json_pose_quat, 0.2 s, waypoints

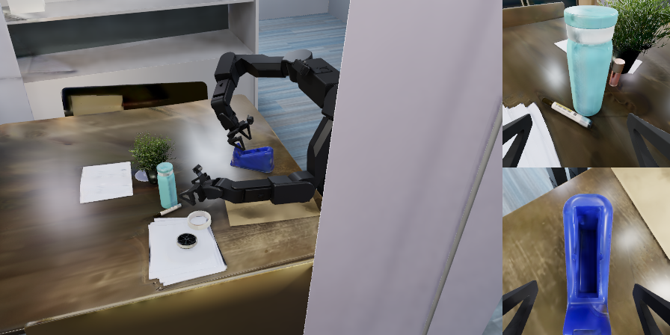R 271 -174 124, -48 35 -81, 60 80 -1, 99. L 614 83 124, 67 -66 -33, -70 -71 0, 99. Camera 879 1541 1228, -29 -77 -56, -94 35 0
{"right": {"position": [0.271, -0.174, 0.124], "rotation": [0.295, -0.300, -0.902, -0.093], "gripper": 0.099}, "left": {"position": [0.614, 0.083, 0.124], "rotation": [0.220, 0.755, -0.307, 0.537], "gripper": 0.099}}

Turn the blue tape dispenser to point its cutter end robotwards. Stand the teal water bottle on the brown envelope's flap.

{"right": {"position": [0.271, -0.174, 0.123], "rotation": [0.295, -0.301, -0.902, -0.093], "gripper": 0.100}, "left": {"position": [0.608, 0.077, 0.121], "rotation": [0.223, 0.751, -0.309, 0.539], "gripper": 0.100}}
